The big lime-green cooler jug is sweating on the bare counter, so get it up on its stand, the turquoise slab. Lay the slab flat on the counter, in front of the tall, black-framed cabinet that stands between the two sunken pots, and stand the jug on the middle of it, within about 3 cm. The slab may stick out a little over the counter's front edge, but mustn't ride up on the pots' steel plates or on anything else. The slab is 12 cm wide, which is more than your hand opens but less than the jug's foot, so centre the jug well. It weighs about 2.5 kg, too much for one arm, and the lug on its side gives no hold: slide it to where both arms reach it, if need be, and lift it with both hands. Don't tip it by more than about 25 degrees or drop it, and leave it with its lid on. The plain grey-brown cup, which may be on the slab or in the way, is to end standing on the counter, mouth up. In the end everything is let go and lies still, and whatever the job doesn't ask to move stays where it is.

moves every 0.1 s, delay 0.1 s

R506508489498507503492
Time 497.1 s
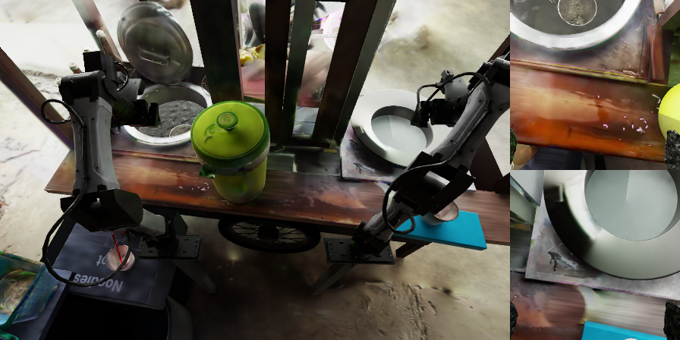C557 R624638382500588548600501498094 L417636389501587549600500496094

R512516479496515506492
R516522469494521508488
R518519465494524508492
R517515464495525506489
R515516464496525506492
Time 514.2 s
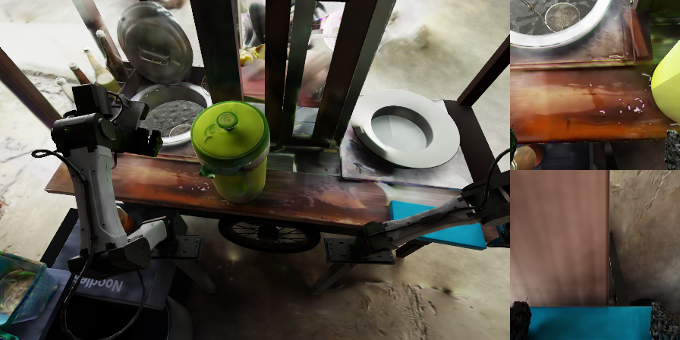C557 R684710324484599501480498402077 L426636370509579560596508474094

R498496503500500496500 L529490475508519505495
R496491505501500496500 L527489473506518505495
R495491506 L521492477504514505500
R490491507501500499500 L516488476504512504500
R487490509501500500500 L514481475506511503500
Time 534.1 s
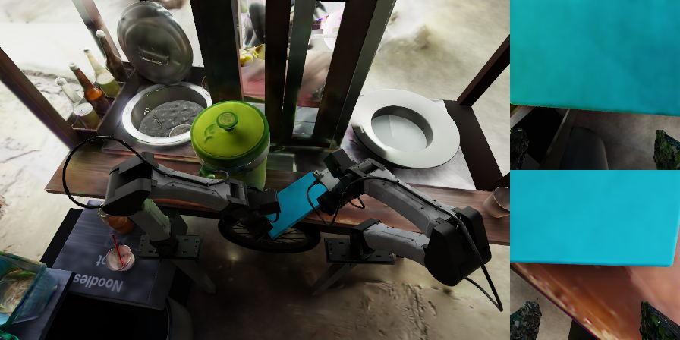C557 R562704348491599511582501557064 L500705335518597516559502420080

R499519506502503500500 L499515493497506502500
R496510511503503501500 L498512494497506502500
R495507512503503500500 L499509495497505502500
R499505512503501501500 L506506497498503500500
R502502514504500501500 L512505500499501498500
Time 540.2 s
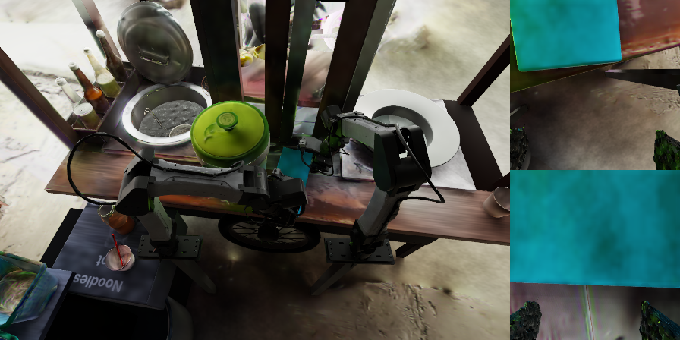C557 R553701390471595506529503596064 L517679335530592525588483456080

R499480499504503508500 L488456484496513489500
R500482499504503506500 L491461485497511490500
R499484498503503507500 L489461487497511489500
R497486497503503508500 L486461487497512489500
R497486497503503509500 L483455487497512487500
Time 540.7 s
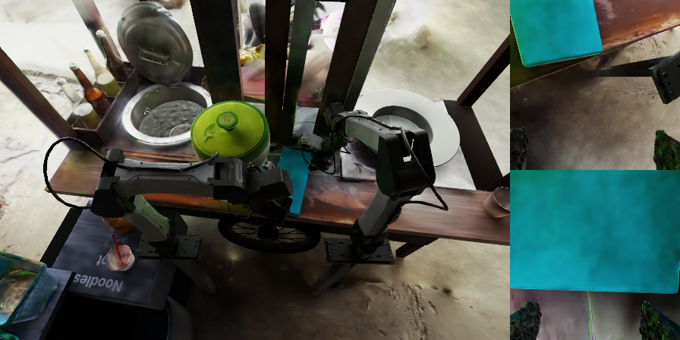C557 R551697391463592508529503596064 L512666332541589520581474448080

R498488497503503507500 L486461489497511488500
R497489497503503508505 L484463491498510488500
R496491497503503508505 L482463493498510488500
R496491498504503509500 L479459493499511486500
R497491500505504508500 L483464495499509487500
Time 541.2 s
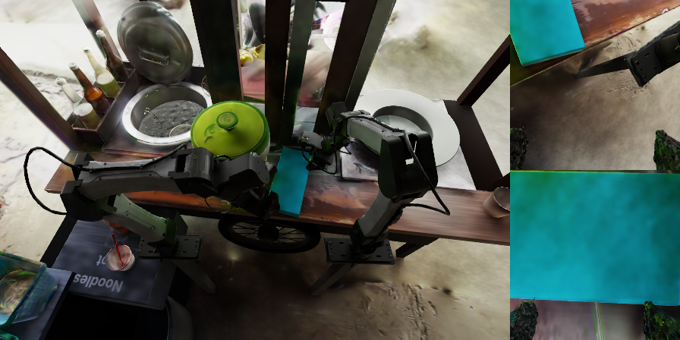C557 R548694389455589508528506596069 L504652329555582515571464440080

R497490502505504508500 L481464498499508487505
R495490505506504509500 L479465499499508487505
R494490506506504510500 L475461500500508485500
R496491505506505509500 L480464498500507486500
R495490506506505509505 L479464498501507485500
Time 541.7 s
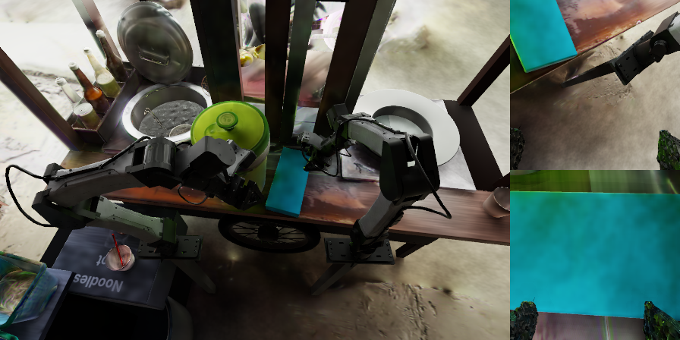C557 R545693388448585508527507596069 L494641331566574514563455437085

R495489507506505510505 L478464500502506484500
R493489507506504510500 L474459503503505482500
R495490506506504509500 L478463500503505483500
R495490506506504510500 L478463501505504483500
R493489506506504511500 L478462502507503482500
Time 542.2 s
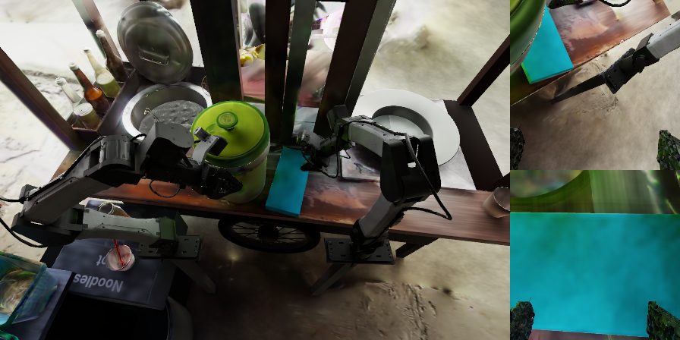C557 R542692388440580510527508596073 L483631334576562517557449435085

R492489507506504511500 L477460505508502481500
R490487508507504513500 L476458507511499479505
R489486508507503515500 L476457509515498478505
R487485508507503516506 L480458511519496479500
R486484508508502517506 L485459515522495480500
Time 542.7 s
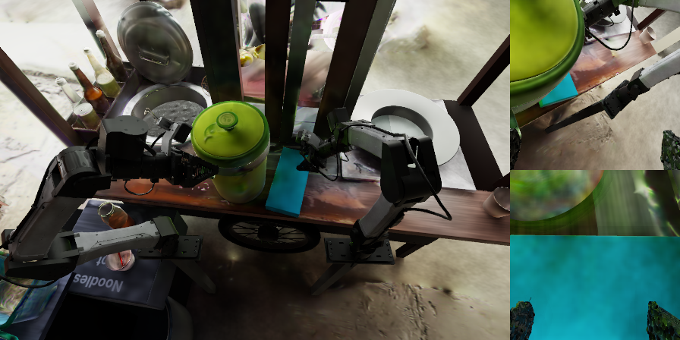C557 R537691389431571511526510596075 L469623342580547537559446440089

R486483508508502518505 L492459518525496482500
R485483507507502518500 L494457523528495484500
R485481508507501518500 L494458525531496487505
R486480508507501518500 L493458526534497490505
R491483507507501514500 L497461516530500492500
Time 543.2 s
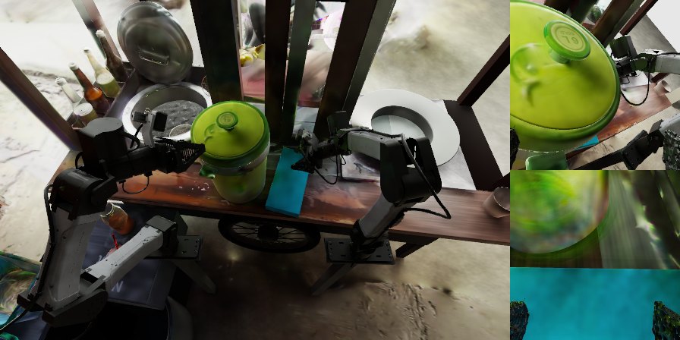C557 R532688390419557513525512596080 L461620356573530562567450446093

R491485505506500513505 L496464514530502496500
R491485504505500513505 L494466515531502499500
R492486503505500512500 L490469517529499500500
R492488502504499512500 L488474517529500503500
R492488502504499512500 L486476515530501506500
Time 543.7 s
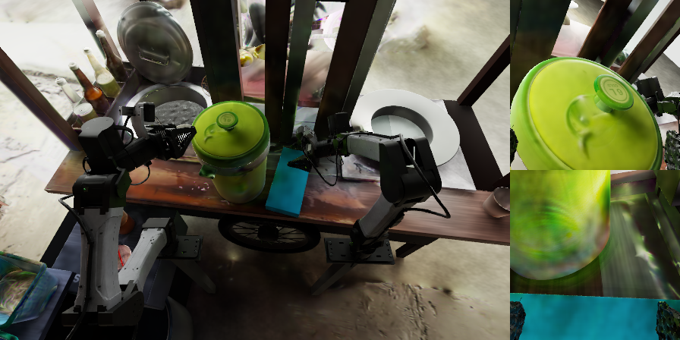C557 R529685391412546514522512597084 L455619367566518573572458446093

R492488502504499512500 L481479518530498507500
R492489501503498511505 L481484515530500510500
R492489501503498511505 L482486511530501512500
R492489501503497511500 L479489511529500514500
R494491500503498509500 L489484504526503513500
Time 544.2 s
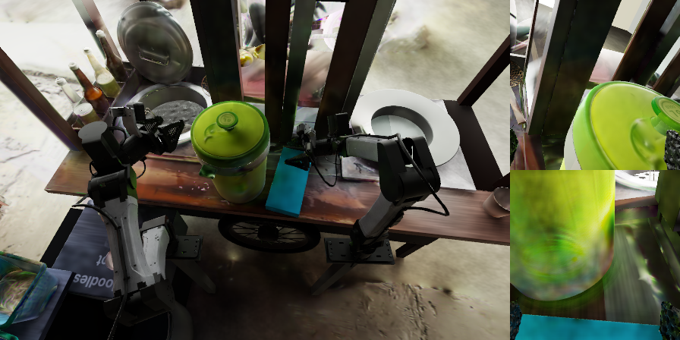C557 R526681391407535513518513598089 L442624379554508584582470451093

R495491499502498509500 L491488500525504515500
R495490499502498509500 L488496500524504517500
R494489499502497510500 L481508502523502518500
R495491499502498508500 L488502499520504517500
R495490498503497508500 L494504495520506518500
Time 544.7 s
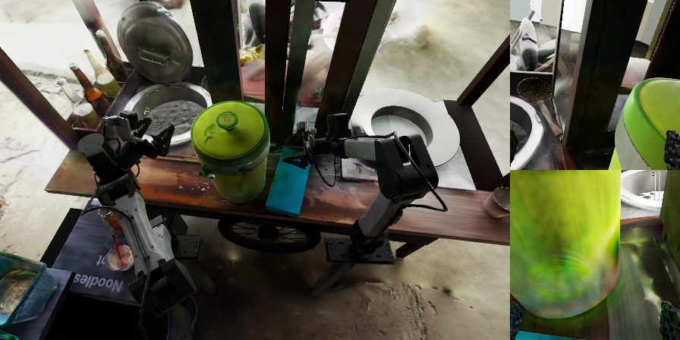C557 R523678392404527510514514598089 L432632383549502587586484452093

R495489498503497508500 L497509492520507519500
R495488498503496509500 L494521491519506520500
R497491498502497507500 L499511491516506518500
R497490497502497507500 L505509488517508519500
R496488497503496507500 L509513484517509521500
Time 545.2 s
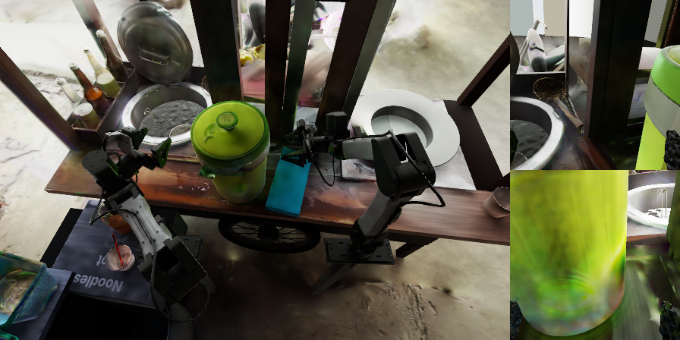C557 R521675392402519506509514599089 L428642382550498587587499450093

R495488497503495508500 L509524483516509520500
R493486497503494508500 L517522481514512519500
R493483497503494509500 L526517479513516518500
R491479497504493508500 L535508481509521512500
R491477497505492508500 L541503484505525506500
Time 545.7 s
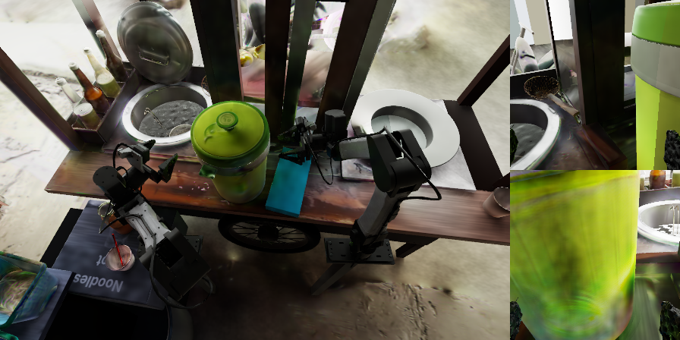C557 R518671391401510498500514599089 L432655378559498581581510442093

R490476498505492507500 L543500486502527501500
R489475500506492507500 L540501487499525498500
R493477501506495506500 L527499489500517499500
R493479500507495505500 L523494487501515500500
R493480500506496504500 L521494487501514500500
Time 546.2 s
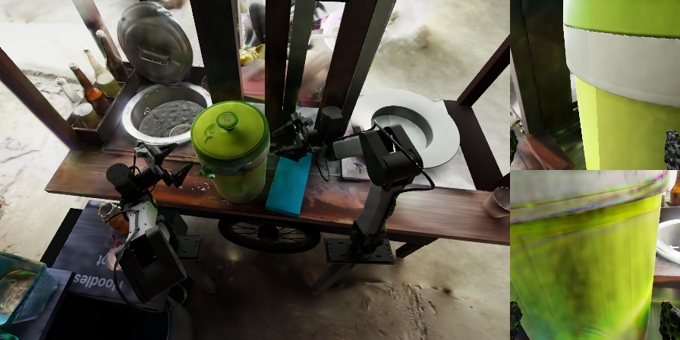C557 R514666390401503488489513598089 L445657376577497563563504423093

R491480500506496504500 L522497487499515500500
R494484501505498503500 L516498489500512500500
R496487501505499503500 L513497490501510501500
R497488501505500503500 L512497491500509500500
R496488502505500503500 L514496490501510501500
